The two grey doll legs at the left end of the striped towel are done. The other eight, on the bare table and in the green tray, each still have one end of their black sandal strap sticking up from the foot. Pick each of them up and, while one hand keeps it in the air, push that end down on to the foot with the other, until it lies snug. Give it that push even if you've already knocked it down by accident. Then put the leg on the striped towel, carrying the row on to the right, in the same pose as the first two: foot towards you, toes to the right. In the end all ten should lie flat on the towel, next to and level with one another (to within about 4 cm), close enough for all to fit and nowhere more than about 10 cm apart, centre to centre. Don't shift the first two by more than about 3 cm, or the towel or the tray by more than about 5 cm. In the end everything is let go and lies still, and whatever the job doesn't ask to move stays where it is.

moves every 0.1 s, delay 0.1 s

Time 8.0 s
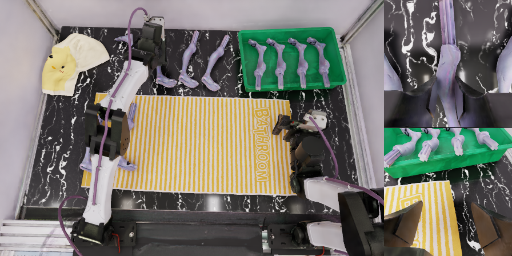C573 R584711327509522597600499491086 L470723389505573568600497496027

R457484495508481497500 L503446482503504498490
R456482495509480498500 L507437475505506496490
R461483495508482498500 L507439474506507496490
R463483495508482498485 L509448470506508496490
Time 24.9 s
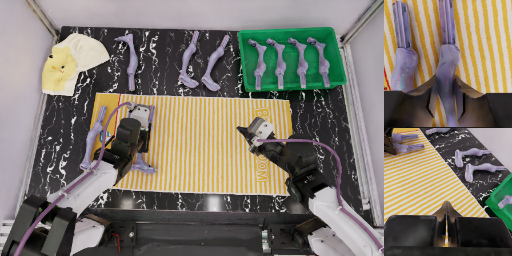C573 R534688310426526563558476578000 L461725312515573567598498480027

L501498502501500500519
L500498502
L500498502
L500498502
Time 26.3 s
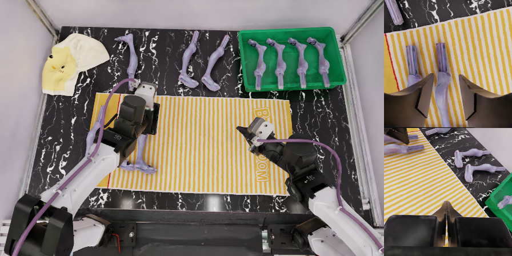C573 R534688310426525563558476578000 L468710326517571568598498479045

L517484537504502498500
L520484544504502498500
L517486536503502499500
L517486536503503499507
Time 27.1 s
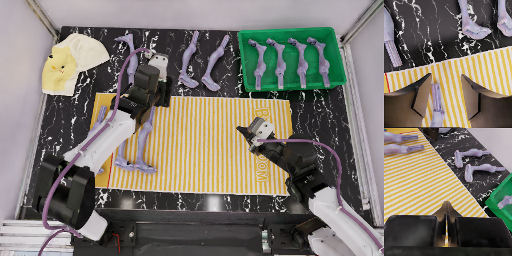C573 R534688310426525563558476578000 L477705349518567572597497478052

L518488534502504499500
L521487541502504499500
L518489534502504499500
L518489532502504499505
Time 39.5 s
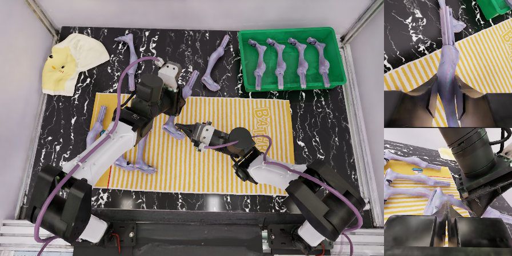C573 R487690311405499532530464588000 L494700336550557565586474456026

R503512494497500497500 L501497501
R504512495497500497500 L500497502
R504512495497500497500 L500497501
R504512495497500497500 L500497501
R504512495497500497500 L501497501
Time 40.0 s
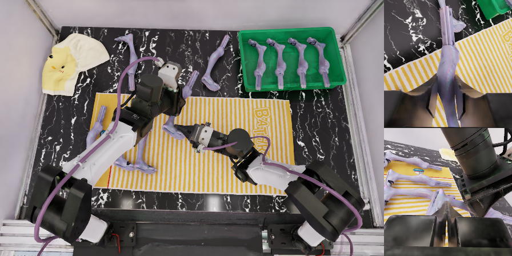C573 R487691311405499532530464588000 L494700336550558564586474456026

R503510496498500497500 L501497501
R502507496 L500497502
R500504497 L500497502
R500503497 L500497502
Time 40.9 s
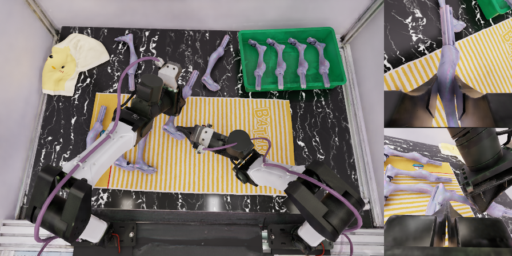C573 R488693311406502534531465588000 L494701336550558564586474456026

R499500497 L500497501
R499500497 L500497501
R499500498 L501497501
R499499498 L500497502
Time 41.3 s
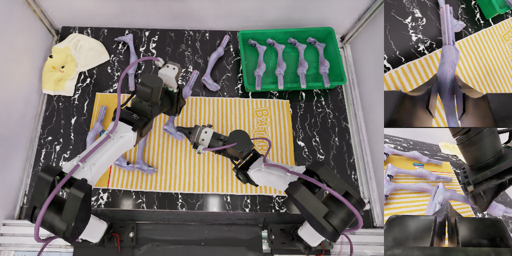C573 R489694311406503534531465589000 L494700336551558564586474456026

R499499498 L500497501
R499499498 L500498502
R499499498 L500498501
R499498498 L500498501
R499498498 L500497502
R499498499 L500498502
R504498505 L500498502
R507497510 L500498501
R510496513 L500498501
R511496515 L500498501
R512497515
R513497515
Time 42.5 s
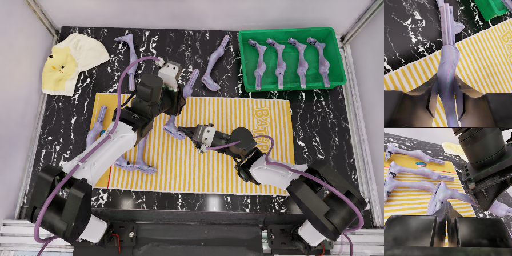C573 R490694311404503529527465590000 L494700336551556565586474455026

R514497515500504501500
R515498515500504501500
R517498516500505501500 L499501498
R517497516501506502500 L499501498
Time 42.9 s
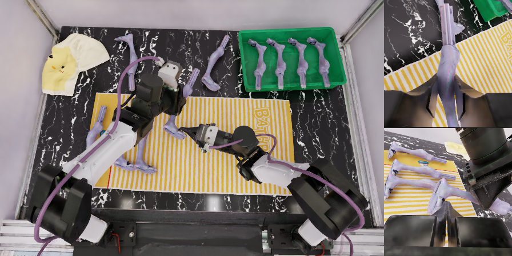C573 R492696310404504527524466591000 L494700337551556565586474455026

R514494517501507502500 L499502498
R512491519502507503500 L499502498
R510488520503508503500 L499501498
R510488520503508503500 L500501498
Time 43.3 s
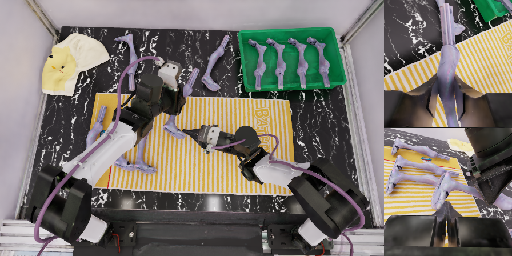C573 R493697309403505525522467592000 L494700337551556566586474456026

R510488521503508503500 L500501498
R510488521503508503500 L500502498
R508488519503508503500 L499501498
R504488514503506503500 L499502498
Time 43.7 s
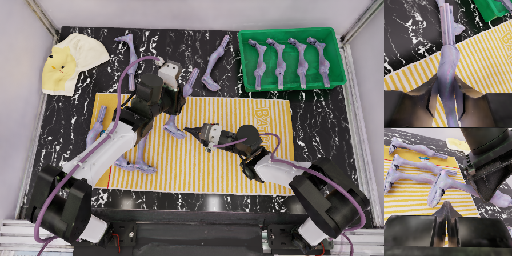C573 R495697312404505528525467591000 L494700337551556565586474456026

R501489509503504503500
R500492506502502502500
R499494504
R499496503
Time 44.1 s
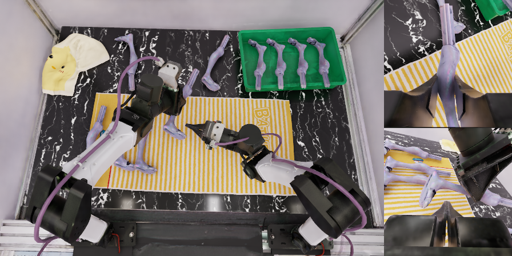C573 R496695314405503531528466590000 L494700336551557565586474456026

R499497502
R499498501
hold
hold
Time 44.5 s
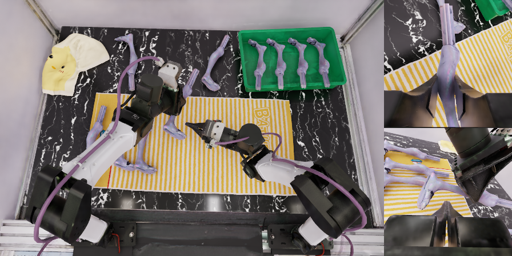C573 R495694314405502531529466589000 L494700336551557565586474456026

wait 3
R510500499499501500500 L493506488500496503490
R520500498497503499500 L485512476501492506490
R529500496496504499500 L477519465501488510490
R525506492495502498500 L482519471500490508490
R520514494490503496514 L481521475501489509490
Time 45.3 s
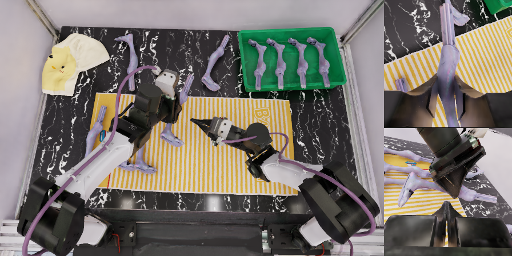C573 R501689316407499536534465587000 L490701329544558568589479460026

R516519498487505495506 L477523476501487509490
R518521500483507494505 L472529467501485511490
R515521499486506494500 L479523474501488509490
R517521504483509493507 L479524480502488508490
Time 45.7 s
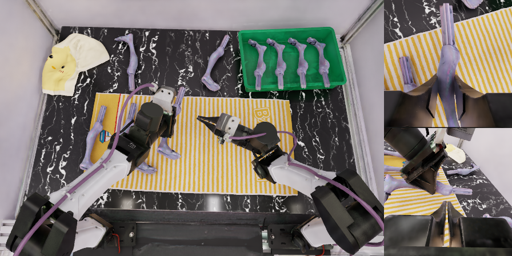C573 R506687317409501541538470587002 L484706319532561572594489468026

R518523508481513493508 L478530482503488508490
R517522508482512493506 L479532483502489507490
R519516513481515494510 L483536485501492506490
R521512517480517494509 L488534494502493504490
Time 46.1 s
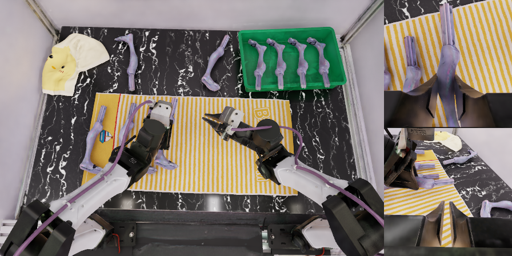C573 R510689320413510549546480586012 L480714313523562575597496474026

R525511520479520493515 L492531499503494502490
R527511520478522493509 L494534498501496502490
R529514518477522492515 L495528498500497502490
R531516517476523491509 L496520499500497501490
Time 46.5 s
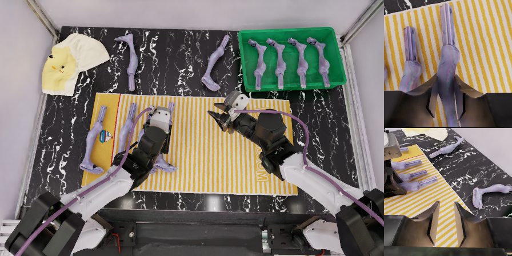C573 R516686327425520562562491578029 L479720313520560577597497477026

R532517516477523491515 L496515499500497501490
R533515514477524491509 L495514497499497502490
R534515513478524491515 L494516495498498503490
R535513512479525491509 L493518494497498503490
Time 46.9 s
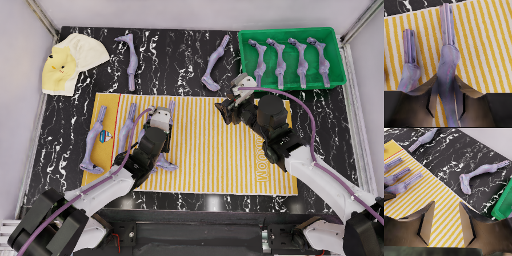C573 R524685333441535572577499564046 L479719314521558579597496477026

R536513513480525490507 L494518494497498503490
R536515512479525489500 L494516494497498503490
R536519513479525488500 L496510496
R536523513478526488500 L497506496
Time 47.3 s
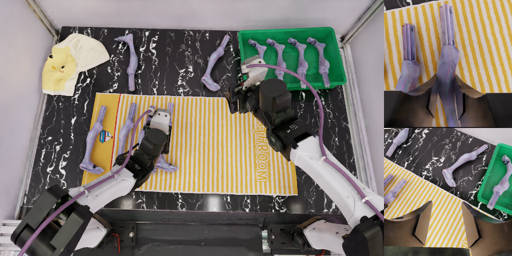C573 R533680339460546579590502544053 L478722314519559579598497479026

R537527512479526487500 L498506496
R537525512479526486500 L498505496
R537524513481526485500 L499505496
R537522514482527485500 L499504497
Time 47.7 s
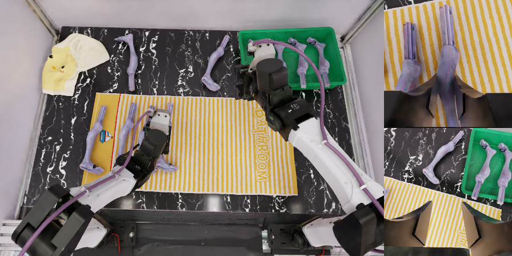C573 R541679346483558579598500522053 L478722314518559579598497480026

R530525506485520487500 L499504497
R528529504486518488500 L499503497
R526530502487515488500 L499503497
R523527506489514489500 L499503498
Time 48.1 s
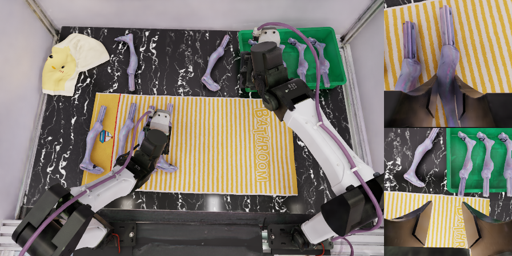C573 R548680351501565576600494504053 L478723314517559579598498480026

R519528505491511490500 L499502498
R516529501492508492500 L499502498
R513528499492506493500 L499501498
R511526501493504494500 L500501499
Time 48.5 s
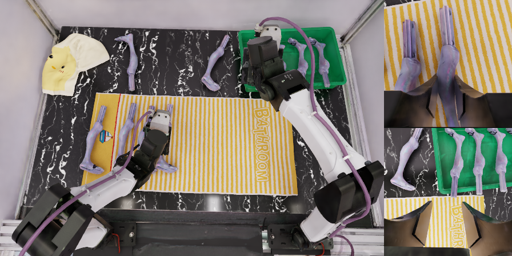C573 R552683353510568573599490496053 L478723313517560578598498480026

R510526501493504494500
R509526502494504494500
R508524502495503494500
R507522500495503495500
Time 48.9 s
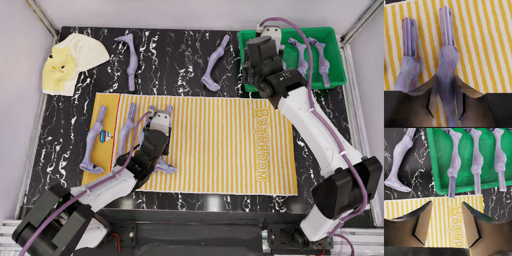C573 R553686354512569572599488494053 L477724313517561578598498480026

R506519500495502495500
R506517500496502496500 L501498501
R505517499496502496500 L501498502
R505517499496502496500 L501498502
R504517499496501496500 L501498502
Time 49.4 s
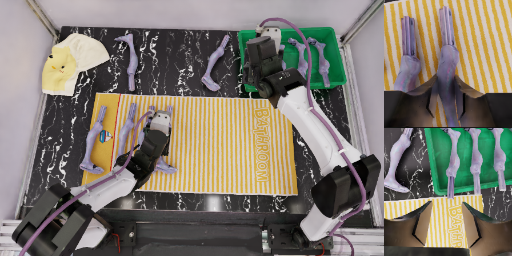C573 R554687354513569571599488493053 L477724312517561577598498480026

R504516499496501496500 L501498502
R503512498496501497500 L501498502
R502507497498500498500 L501498502
R502502497 L501498502
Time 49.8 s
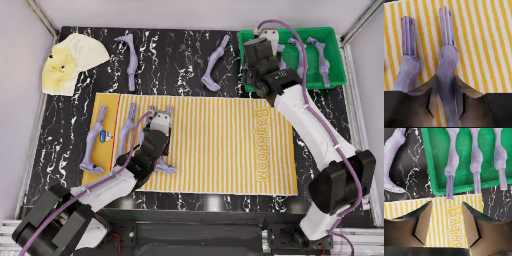C573 R554691354516571569599485493053 L477724312517561577598498480026

R501499498 L501498502
R501499498 L501498502
R501500498 L500498502
R500500498 L500498502
R501500498 L500498502
R500500498 L501498501
R500500498 L501498501
hold
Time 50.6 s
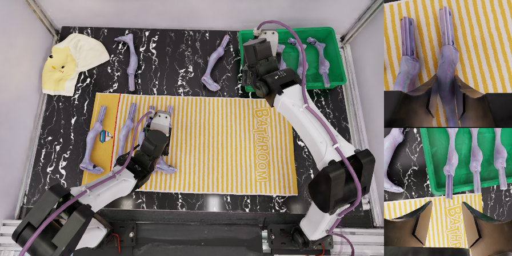C573 R555691354517571568598484493053 L478724312518561577598498479026

R500498499 L500498501
R500497499 L500498501
R500497499
R500497500
R500497500
R499496500
R499496500
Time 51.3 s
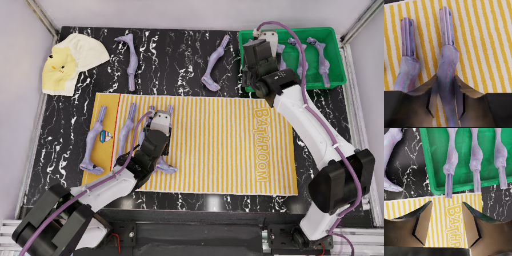C573 R555692354517571568598484493053 L478724313518561577598498479026

R499497500
hold
hold
hold
